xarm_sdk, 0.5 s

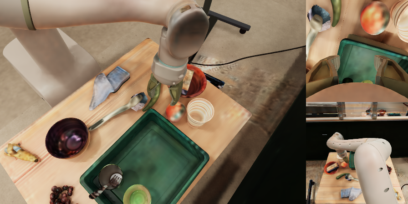R 658 85 171, 6 -21 -97, 95 31 -1, 97. Camera 833 -151 719, -31 34 -89, 74 67 0
arm.set_servo_cartesian([657.7, 85.3, 170.8, -179.7, 13.0, 108.0])
arm.set_gripper_position(505)

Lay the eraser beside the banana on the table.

arm.set_servo_cartesian([636.6, 233.6, 141.4, -180.1, 8.3, 111.8])
arm.set_gripper_position(559)
